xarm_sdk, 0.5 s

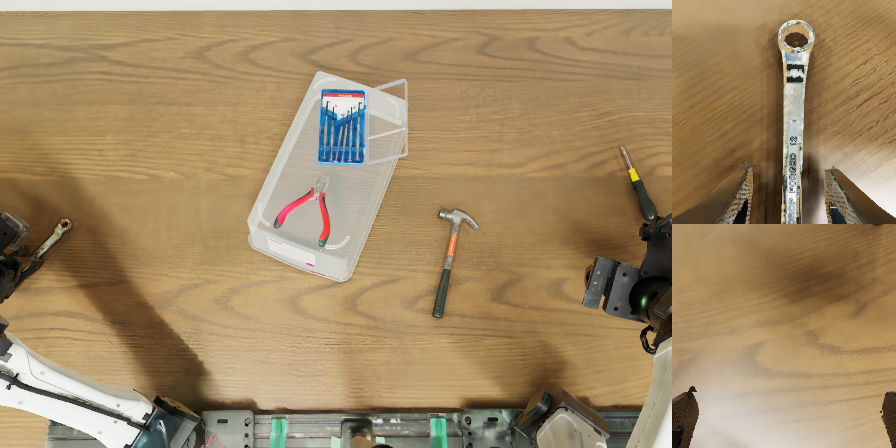R 201 -368 135, 44 -10 -89, -21 -98 0, 91. L 272 529 17, 45 -34 -82, -60 -80 0, 36. Camera 26 35 898, 32 -1 -95, -1 -100 0
right.set_servo_cartesian([201.3, -368.2, 134.5, 179.8, -26.8, -12.2])
right.set_gripper_position(825)
left.set_servo_cartesian([272.2, 529.4, 16.5, 179.8, -34.5, -36.8])
left.set_gripper_position(325)

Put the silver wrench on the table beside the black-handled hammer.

right.set_servo_cartesian([201.3, -368.1, 134.6, 179.9, -26.8, -12.2])
right.set_gripper_position(833)
left.set_servo_cartesian([272.6, 522.8, 14.1, 178.9, -34.5, -36.4])
left.set_gripper_position(327)
